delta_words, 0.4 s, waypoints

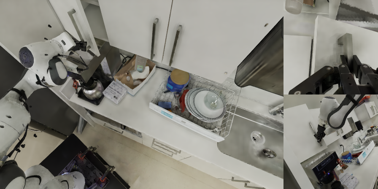R -322 618 619, 25 58 77, -95 -1 32, 16. Camera 1185, -1 89 45, 100 1 0

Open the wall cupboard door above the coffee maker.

R left 70 near 50 tipaway 2 tipright 1 close 16
